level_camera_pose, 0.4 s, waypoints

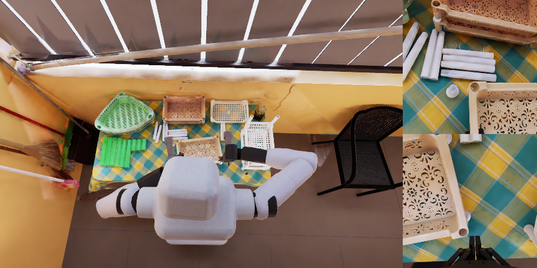R 159 1230 229, 0 100 0, 100 0 -7, 0. L -123 1252 276, 7 86 51, 98 -16 13, 13. Camera 1309, 1 95 31, 100 -1 0
R540807307500600500600500493000 L469813319507586551598484513013

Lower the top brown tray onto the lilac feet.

R535810308501600500600499493000 L469813319507586551598484513000
